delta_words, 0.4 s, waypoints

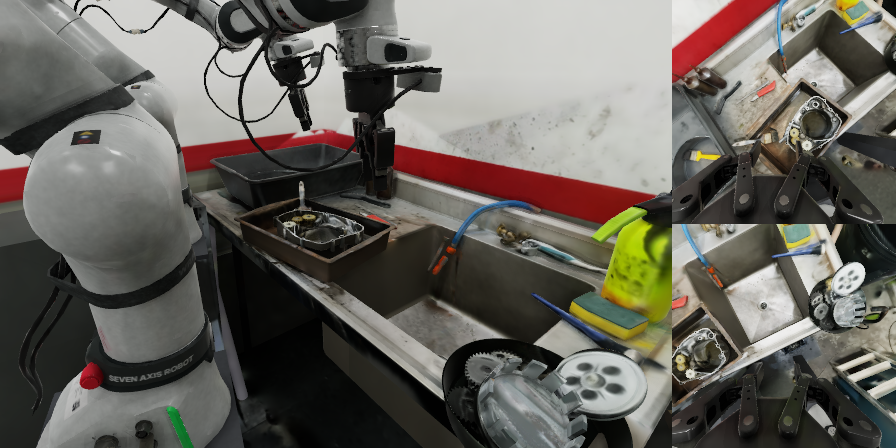R 64 183 599, 10 100 1, 21 -1 -98, 54. L -78 165 1045, 28 96 3, -3 4 -100, 60. Camera 503, 0 40 92, 100 0 0

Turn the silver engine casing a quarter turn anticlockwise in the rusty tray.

R left 26 down 31 away 55 tipaway 1 cw 10 tipleft 3 close 2 L right 22 down 38 near 7 cw 9 tipleft 4 close 4
